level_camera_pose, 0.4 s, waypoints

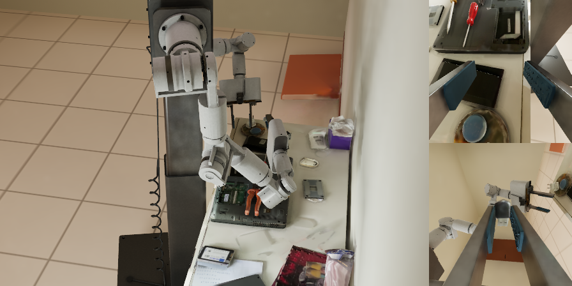R 187 1192 1818, -13 -9 99, -1 100 8, 18. L 107 1361 2044, 4 72 -69, -99 12 6, 59. Base. Camera 1453, 0 58 82, 100 0 0
R547798704487491599499600508018 L527840761504572431401512506059 B500500500

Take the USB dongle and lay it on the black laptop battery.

R547798704487492599499600508000 L539816732510531406401505491060
